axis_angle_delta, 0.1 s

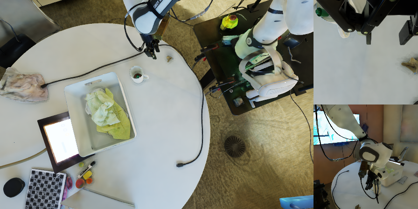R 495 -131 159, -19 38 -91, -61 -77 -20, 50. Camera 631 281 949, -6 -18 -98, -95 32 0

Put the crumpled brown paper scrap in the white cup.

position: -4.3 -0.7 -0.4; rotation: -0.35 -0.33 0.88 15.4; gripper: 5.6
